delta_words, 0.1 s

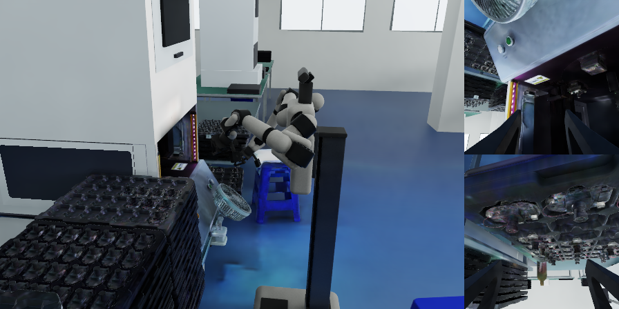R 34 896 2314, -62 76 20, -31 -1 -95, 77. L -61 587 1641, -39 77 51, -80 -1 -60, 39. Camera 782, 0 34 94, 100 0 0

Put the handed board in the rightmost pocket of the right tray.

R left 3 up 39 near 37 ccw 5 tipright 5 open 1 L open 1
